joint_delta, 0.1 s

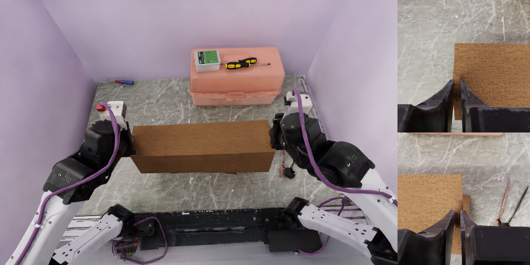R joints 41 53 71 -56 32 25, 226 -207 309, 85 3 -53, 2 -100 -3, 8. L joints -30 49 67 -55 -23 -18, 226 242 298, 84 -2 -55, -2 -100 2, 9. Camera -82 22 875, 48 0 -88, -3 -100 -2

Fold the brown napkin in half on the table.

R585467420451566590492 L422457429469436435492
